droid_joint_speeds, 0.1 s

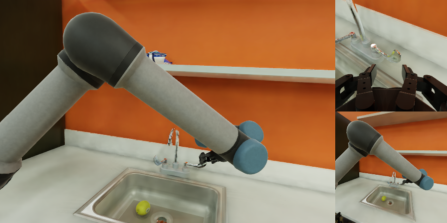R joints -239 -48 82 -118 -40 -97, 636 -425 231, 62 45 -64, 58 -81 -1, 46. Camera -137 -476 552, 94 30 -16, 31 -95 6

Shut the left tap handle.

[0.15, -0.47, 1.31, -2.10, -0.19, 1.66, 0.46]
